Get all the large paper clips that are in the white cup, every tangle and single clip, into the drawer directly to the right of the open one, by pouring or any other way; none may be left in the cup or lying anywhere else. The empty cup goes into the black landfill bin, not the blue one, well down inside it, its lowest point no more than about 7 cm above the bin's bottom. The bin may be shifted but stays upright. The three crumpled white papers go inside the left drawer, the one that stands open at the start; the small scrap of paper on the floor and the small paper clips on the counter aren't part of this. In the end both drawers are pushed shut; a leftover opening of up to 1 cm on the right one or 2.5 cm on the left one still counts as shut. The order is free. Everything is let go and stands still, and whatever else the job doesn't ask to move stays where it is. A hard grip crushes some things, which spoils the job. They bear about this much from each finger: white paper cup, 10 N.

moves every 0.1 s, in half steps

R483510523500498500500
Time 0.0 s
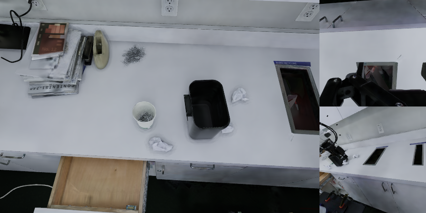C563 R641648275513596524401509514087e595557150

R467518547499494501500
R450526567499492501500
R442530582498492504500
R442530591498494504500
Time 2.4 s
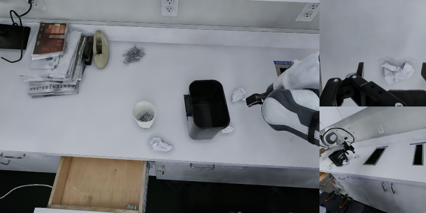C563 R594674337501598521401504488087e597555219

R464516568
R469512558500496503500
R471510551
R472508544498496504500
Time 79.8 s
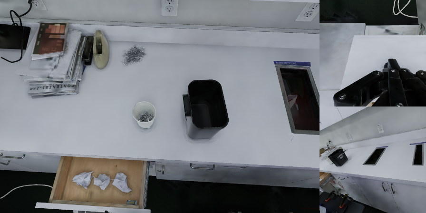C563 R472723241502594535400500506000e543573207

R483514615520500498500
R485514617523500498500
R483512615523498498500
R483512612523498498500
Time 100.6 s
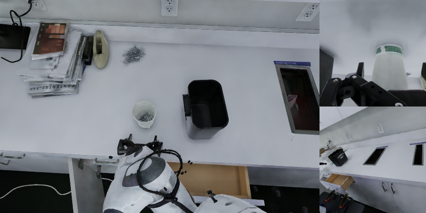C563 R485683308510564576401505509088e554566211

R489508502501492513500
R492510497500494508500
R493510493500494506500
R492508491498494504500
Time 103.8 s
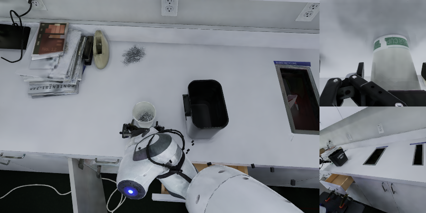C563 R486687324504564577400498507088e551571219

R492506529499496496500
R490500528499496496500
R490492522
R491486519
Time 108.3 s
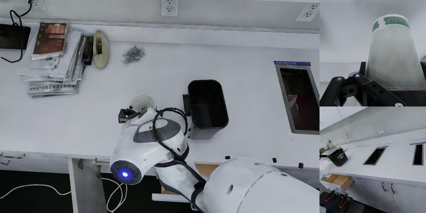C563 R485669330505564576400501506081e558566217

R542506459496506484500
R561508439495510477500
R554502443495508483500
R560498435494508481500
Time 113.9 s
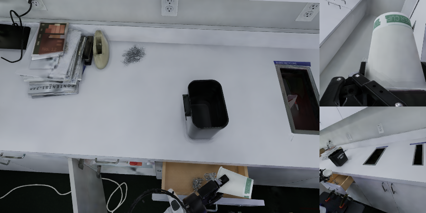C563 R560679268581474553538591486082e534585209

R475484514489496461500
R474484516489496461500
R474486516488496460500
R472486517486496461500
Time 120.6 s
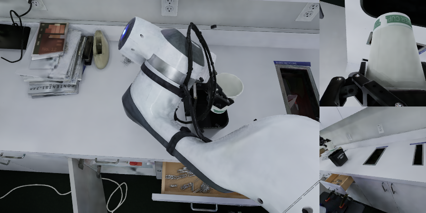C563 R549630322574567501487513598082e561567222

R468516524515514511500
R471516521512512510500
R472514520511510509500
R472514517510510508500
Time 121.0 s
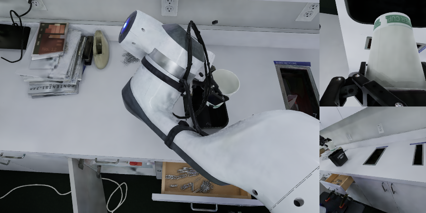C563 R548630326572569502492506599082e560568224

R474514516510508508500
R475514514510508508500
R476514509505506506500
R479512503501504504500
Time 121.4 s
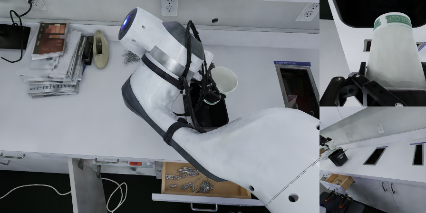C563 R547631328571571504495499600082e560569225

R480512499
R482512498
R483510496
R483510496
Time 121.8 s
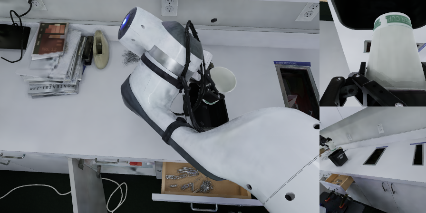C563 R546632328570571503496499600082e559569225

R486508497
R490504498
R494500497
R497498497
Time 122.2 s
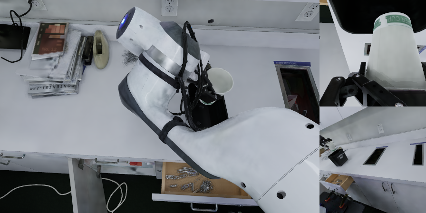C563 R544633329569572503497499600082e558570226

R500496494
R502496496
R504498496
R504498496
R504498496
R503498494
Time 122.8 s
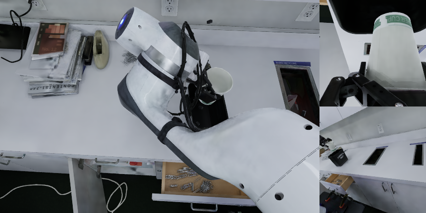C563 R544633329570572503496499600082e558571226

R503498494
R502498496
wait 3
R499520499500500503500
R497542500500500506500
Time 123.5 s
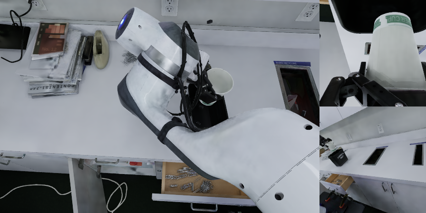C563 R544633328570572502497501600082e558571226

R497562500500500506500
R496578504501498507500
R495586507504498510500
R494590508505500509500
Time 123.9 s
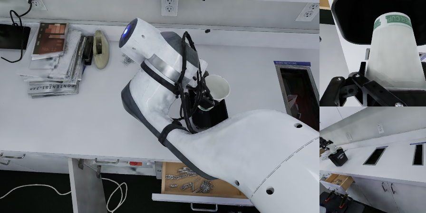C563 R544641327568573501495503600082e558571226

R494590505507502510500
R493588507507502510500
R493588507506502513500
R493588507506502513500
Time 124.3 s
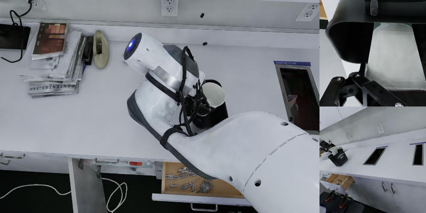C563 R543652327566575501495503600082e557572227

R494582505506504516500
R497576506505504517500
R497570506505504520500
R497564506505502520500
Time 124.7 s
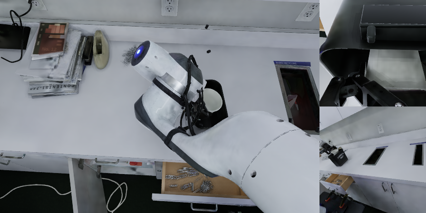C563 R543662328561579501495503600082e558572228

R497548503506502516500
R497542500506502516500
R494536497506502516500
R494534497506504516500
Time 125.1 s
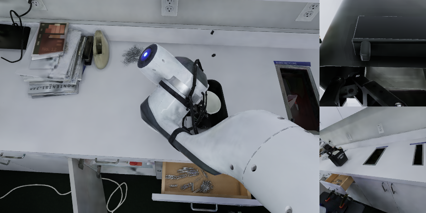C563 R543667329558582501495503600082e559572228

R496530496505504514500
R497524494504504513500
R496522496504502513500
R495524494505502514500
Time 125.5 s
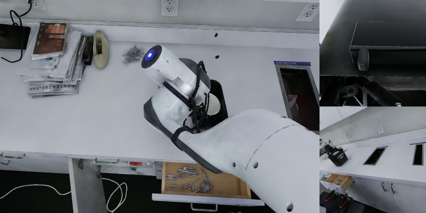C563 R544670329555584501495502600082e560572229

R495526494505502514500
R497522494505502512500
R497516494504502510500
R497510494505502509506
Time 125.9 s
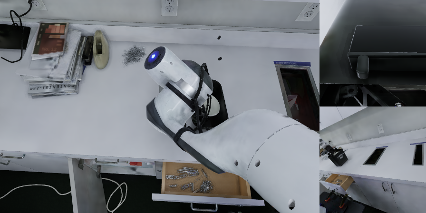C563 R544672329553585501495502600082e560571229

R495508494505502509506
R495508494504502507505
R495508494504502507500
R497506494504502507500
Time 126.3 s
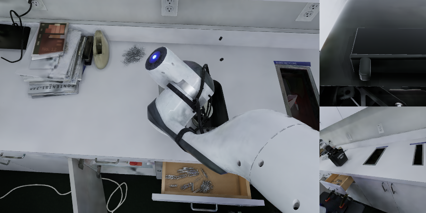C563 R543672328551586501495501600088e561570228

R500504497
hold
hold
hold
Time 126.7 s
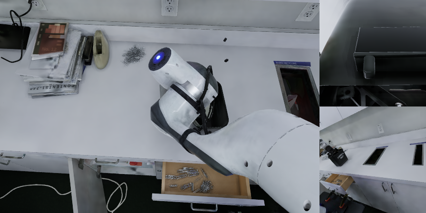C563 R543672328549587502496500600088e563569228

hold
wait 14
R498498504
R498498504
R491510502499500514500
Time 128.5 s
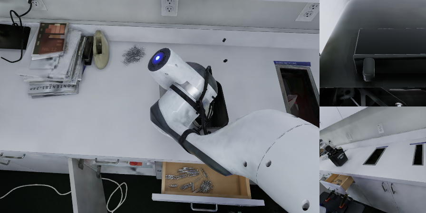C563 R543673328549587502496500600088e563569228

R486522499499500531500
R480532496496502547500
R482538486493500555500
R483506478492498551500
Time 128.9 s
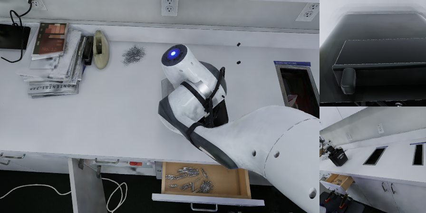C563 R540678331533594502497498600088e565568229

R479474474494498544500
R475432469496498531500
R470406467496496520500
R475384466497496500500
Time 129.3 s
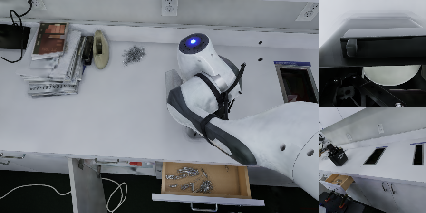C563 R538670332521598503497497600088e570565227

R485370462494498481500
R493358469495498464500
R495356477496500455500
R495400483497502464500
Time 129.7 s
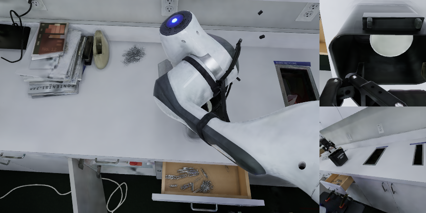C563 R537650329535593503494499600088e570563224

R496444490498504477500
R503484494498504489500
R509502495496504493500
R509502492495504494500
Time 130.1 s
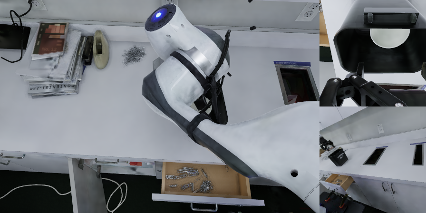C563 R536646329541591503495499600088e568564224

R506498492496504496500
R503494494
R502494496
R500496497
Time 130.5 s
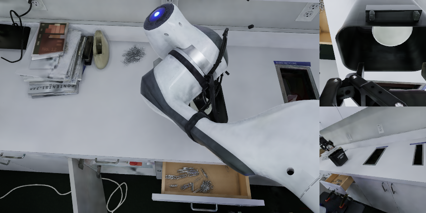C563 R537646328542591502496500600088e567565224

hold
hold
hold
hold
R492506470499484501460
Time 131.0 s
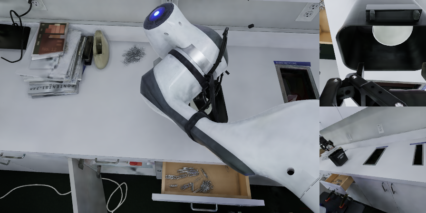C563 R537646328543590501496500600087e567564224

R484510441497470503460
R484510441497468503460
R481508423498458507460
R483506413498450510460
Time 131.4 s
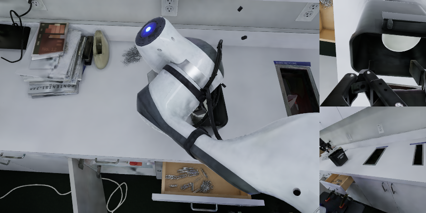C563 R533647321543590505484502599054e569561220

R485508400497444511460
R484510390494440511460
R486512386494438511460
R484512387497436511468
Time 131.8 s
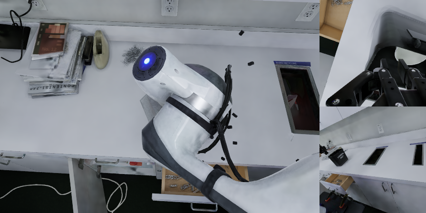C563 R529648309539591512460505592018e577555210

R484514387497436511477
R486514386497434511486
R486516386497436511495
R484518387497436511500
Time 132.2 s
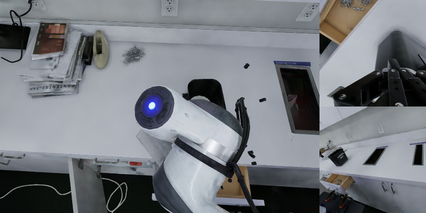C563 R526650297533593519439506579000e584551202

R491514416498452510500
R490520417498452510500
R487526417498452510500
R488524427498458510500
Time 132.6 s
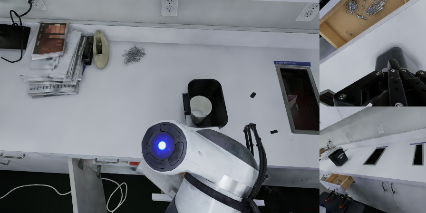C563 R523653284525594523422505562000e592549195

R485532421498458507500
R481536417500456508500
R480540416500456508500
R480550416498458510500
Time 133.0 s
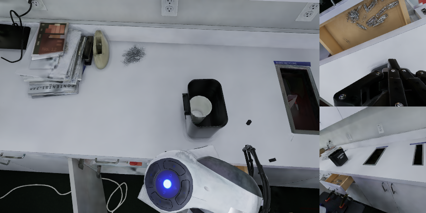C563 R519658274519595525413505548000e595549192

R478558417498460510500
R478562420500462508500
R485550436498470507500
R484554441500474506500
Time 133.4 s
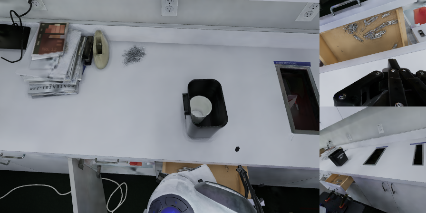C563 R516667264514596526407504536000e596549190

R480560445498476507500
R476574444498476507500
R481564452500480506500
R479572457500484506500
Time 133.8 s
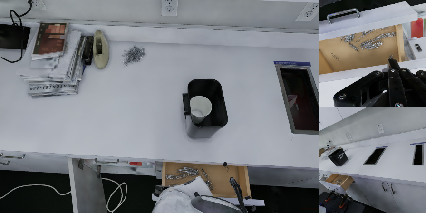C563 R513675258511596526404504528000e593549191

R477578456500488506500
R474588453500490506500
R476574459500492506500
R475576458498492507500
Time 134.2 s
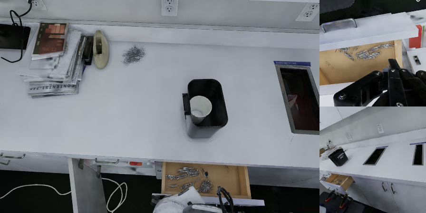C563 R510686253510596526403504524000e586550195

R475578458498492507500
R474586453498492507500
R478572458498494507500
R479578459498494507500
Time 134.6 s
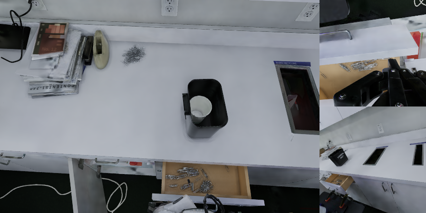C563 R508697249509596526402503521000e578552199

R479582462500494506500
R476592462500494506500
R475576466500494506500
R477582475500496506500
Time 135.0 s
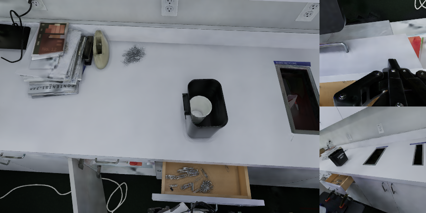C563 R506708245508596528402503519000e569556204

R481586485503496506500
R485596489504498504500
R486580488
R489566502506498503500
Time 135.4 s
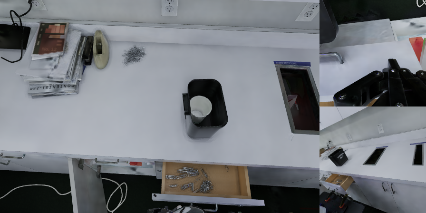C563 R506719246509594532402503519000e559562208

R488552519510498505500
R489534532513498505500
R491522538513498502500
R492514539513498502500
